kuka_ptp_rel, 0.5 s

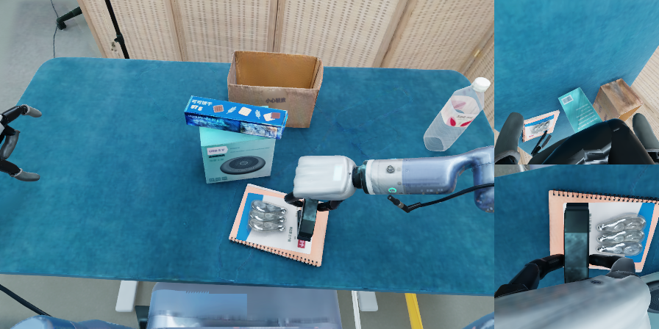R joints 62 -57 -8 -98 -120 47 8, 303 -114 113, -1 0 -100, 15 99 0, 27, tips 11 97 110, 2 121 140, -8 83 87, -26 81 81, -40 82 67. L joints -9 -58 -6 -96 83 84 -4, 351 420 201, 42 -58 -70, 89 8 46, 103, tips 20 70 131, 30 164 132, 33 87 88, 41 86 64, 54 83 51. Camera 0 0 697, 56 2 -83, 6 -100 1

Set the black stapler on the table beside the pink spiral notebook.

R: PTP_REL {A1 0.19, A2 0.76, A3 -0.16, A4 -0.50, A5 0.21, A6 0.08, A7 0.05}
R: GRIP(0.0)
